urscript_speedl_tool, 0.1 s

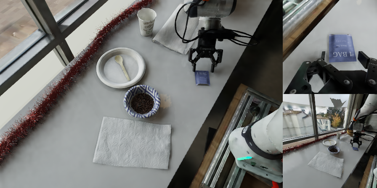R 279 721 473, -3 69 -72, -100 0 5, 78. Camera 735, 0 90 44, 100 0 0

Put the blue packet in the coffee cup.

speedl(in_tool([0.006, -0.003, 0.004, 0.00, 0.00, 0.00]), a=5)
rq_move(29)
